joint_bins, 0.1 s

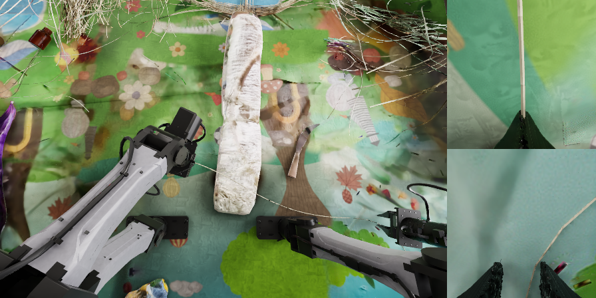R joints -87 107 65 -48 0 11, 20 -528 17, 0 1 -100, -99 15 0, 30. L joints -24 85 50 -55 0 -97, 213 116 58, 0 0 -100, 95 -30 0, 1. Camera 145 1 635, 18 -1 -98, 0 -100 1

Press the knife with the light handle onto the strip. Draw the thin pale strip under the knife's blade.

128 125 132 121 128 123 82 128 128 128 128 128 128 0
